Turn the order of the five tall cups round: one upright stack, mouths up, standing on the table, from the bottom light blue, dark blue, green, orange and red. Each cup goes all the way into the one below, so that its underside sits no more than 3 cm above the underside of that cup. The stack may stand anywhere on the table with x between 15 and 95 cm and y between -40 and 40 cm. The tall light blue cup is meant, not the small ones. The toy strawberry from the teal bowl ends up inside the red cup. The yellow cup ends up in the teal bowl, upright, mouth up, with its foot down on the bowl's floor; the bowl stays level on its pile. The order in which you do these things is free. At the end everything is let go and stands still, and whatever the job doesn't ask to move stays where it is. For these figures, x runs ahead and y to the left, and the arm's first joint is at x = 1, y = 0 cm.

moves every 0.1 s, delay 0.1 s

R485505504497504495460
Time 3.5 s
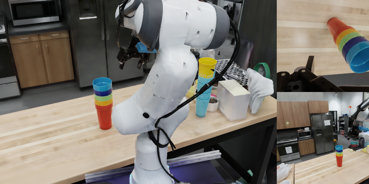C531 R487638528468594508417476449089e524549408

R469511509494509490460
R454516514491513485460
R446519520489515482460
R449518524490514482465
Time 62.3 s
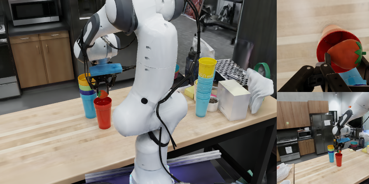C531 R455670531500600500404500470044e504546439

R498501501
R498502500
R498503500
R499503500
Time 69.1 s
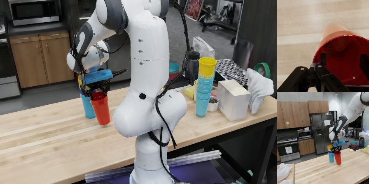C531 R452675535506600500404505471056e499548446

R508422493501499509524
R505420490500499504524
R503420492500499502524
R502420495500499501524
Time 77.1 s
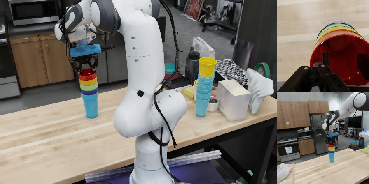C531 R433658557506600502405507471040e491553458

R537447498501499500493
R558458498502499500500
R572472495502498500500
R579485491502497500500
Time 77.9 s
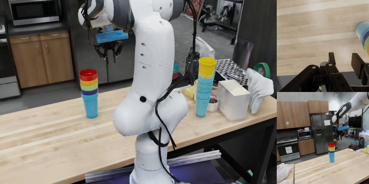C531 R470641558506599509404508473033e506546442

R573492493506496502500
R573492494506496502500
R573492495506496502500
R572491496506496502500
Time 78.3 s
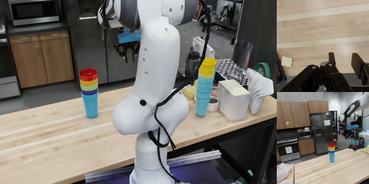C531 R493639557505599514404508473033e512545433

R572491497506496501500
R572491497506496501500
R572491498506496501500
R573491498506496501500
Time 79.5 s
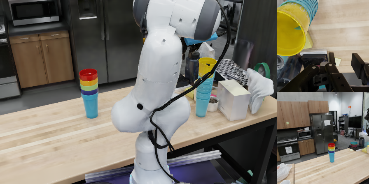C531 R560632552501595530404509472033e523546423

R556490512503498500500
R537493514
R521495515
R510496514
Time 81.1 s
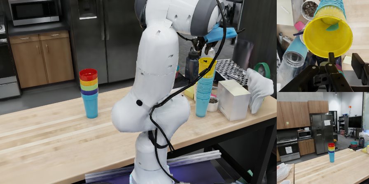C531 R574630556500595532405510471033e523546430

R498499498
hold
R499501499
R499502499
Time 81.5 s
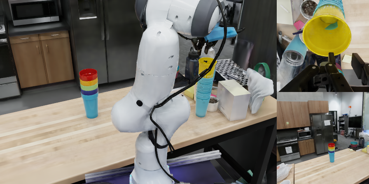C531 R574629556500595532405510471033e523546429

R499503499
R500503499
R500502499
hold
hold
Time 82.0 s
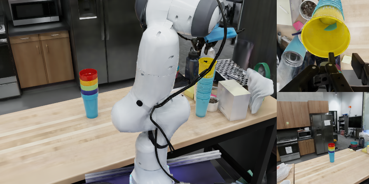C531 R574630555500595532405509471033e523546429

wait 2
R498512496
R495525491
R496533492
R498534494
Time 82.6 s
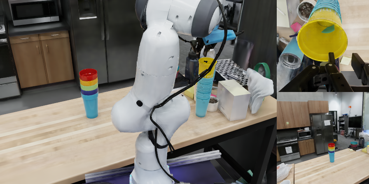C531 R572635554499595531405508471033e523546429

R501528497
R503522500
R505514503
R505508505
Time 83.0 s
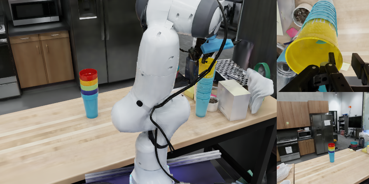C531 R571642551499595531405508471033e524546428

R505505506
R505503506
R505503506
R505503506
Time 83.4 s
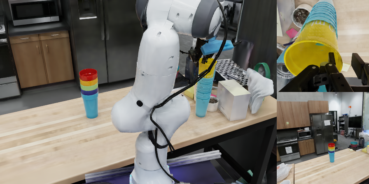C531 R571642552499595532405509471033e524546429

R504503505
R503503504
R502501503
R501500502
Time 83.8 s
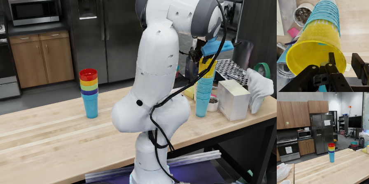C531 R572643553500595532405510471033e523546430

R501498501
R501497501
R501497501
R501497500
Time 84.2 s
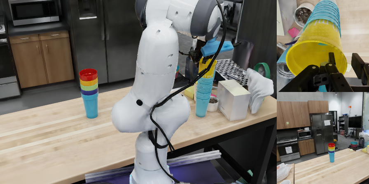C531 R572643553500595532405510471033e523546431

hold
hold
hold
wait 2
R498500499500499501468
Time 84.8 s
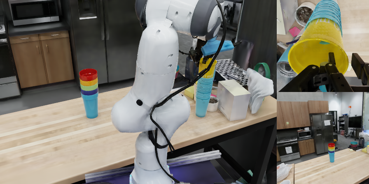C531 R573643553500595533405510471033e523546431

R497500499500499501468
R497500498500500501471
R496500498499500500480
R496500498499500500489
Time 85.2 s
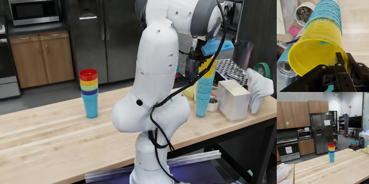C531 R573643553500594533405510471004e523546431

R496500498
R496490498
R496480498
R496460499
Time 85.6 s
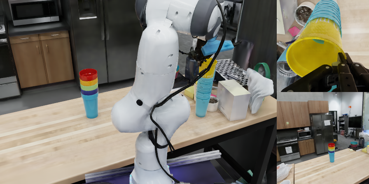C531 R572642553499595532405510470004e523546430

R497443499
R492437516
R487437532
R480456552
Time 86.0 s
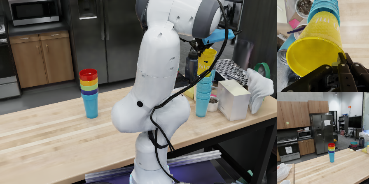C531 R570626557498594534406509469004e523546429

R474476568498503499497
R472495580497503499497
R473506586496503498497
R476512588496503497497
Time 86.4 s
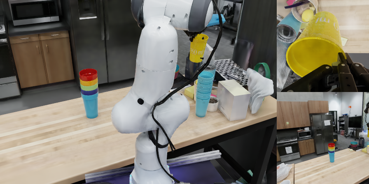C531 R560618576496594535406508468004e519547442

R477515589496503497497
R478520587497503497497
R480524586497503498497
R482533583497503498497
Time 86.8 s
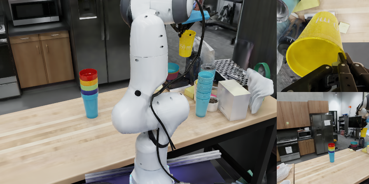C531 R549622599498594534406509468004e510554464

R484539581497503498497
R487548577498503499497
R488555574498504499497
R491559568498504500497
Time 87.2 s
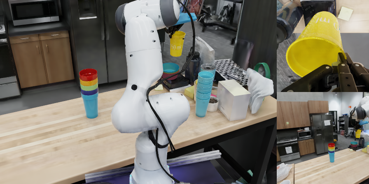C531 R540633620499594533406510467004e506567483

R493561563499504500497
R496554553499504501497
R499547545500504501497
R504530531500504502497
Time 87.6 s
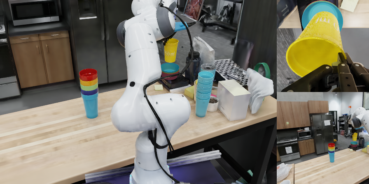C531 R535651636500595532406512467004e506583497

R507516519500504502497
R509505511500504502497
R509500506500504503497
R508500504500504503497
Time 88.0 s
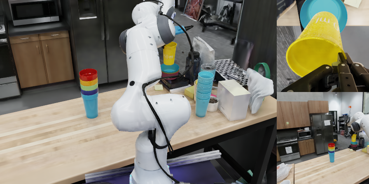C531 R535653639501595532406512467004e507589501

R508503503500504503497
R507505502500504502497
R505506501500503501497
R501504501
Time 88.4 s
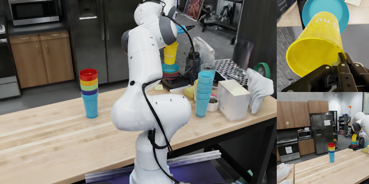C531 R537653639500595532405510470004e509590502

R498501501
R498499501
R499498500
hold
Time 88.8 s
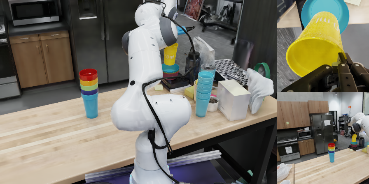C531 R536654640499595532405509471004e509591502

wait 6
R501511499
R501521499
R502532499
R501538500
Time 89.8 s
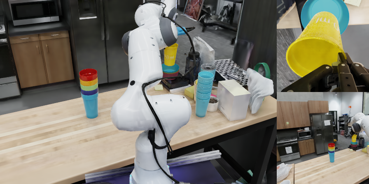C531 R537657639500595532405509471004e509592502

R500537501
R499533502
R499525502
R499519502
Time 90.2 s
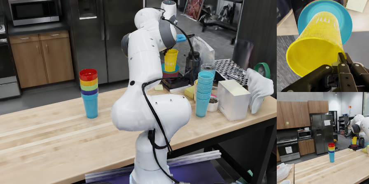C531 R537667639501595531405510472004e508594503

R498515502
R498513502
R498510502502498501497
R498507502502498501497
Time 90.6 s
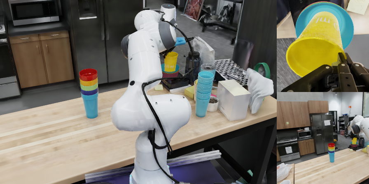C531 R537670639501595531404510472004e508595504

R498505502502498501497
R499503502502498501497
R499503502502498501497
R499503501
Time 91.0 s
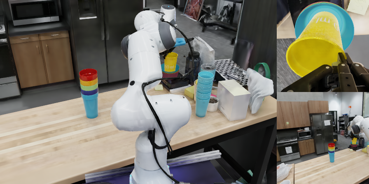C531 R537671640501595531405510472004e508595504

R499503500
R498502499
R498502498
R498502498
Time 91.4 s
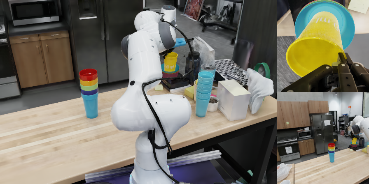C531 R537671640501595533405511471004e508595504

R498502498
R498502498
R498502498
R499502498
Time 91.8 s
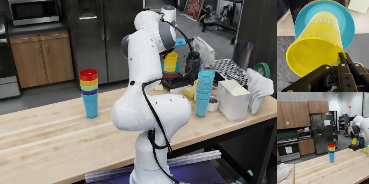C531 R537671640500594533405511471004e508595504

R499501498499500501529
R499501498499500501529
R500500499499500500527
R503495501500500499518
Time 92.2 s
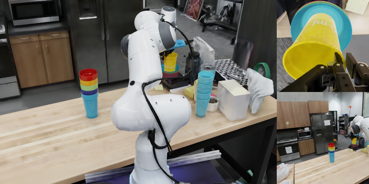C531 R536673639499595532405509471023e508595504

R505477500501500499509
R506462497
R504448486
R501440473
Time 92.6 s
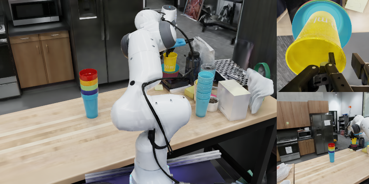C531 R536667640498594534405509471033e508591502

R497443454497500498500
R492449440496500498500
R488458432496500498500
R487464429496500498500
